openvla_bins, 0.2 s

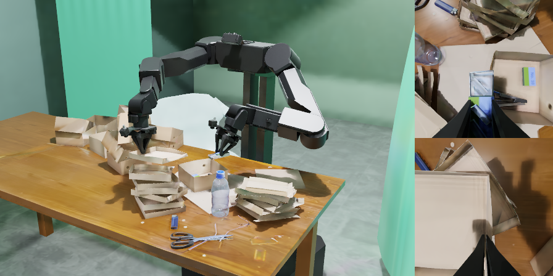R -242 47 1757, 5 98 20, -84 -6 54, 2. L 49 56 1820, -42 91 0, -54 -25 80, 23. Camera 843, 0 -94 -34

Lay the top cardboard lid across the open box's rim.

128 128 128 128 128 128 2 114 136 146 128 128 128 50
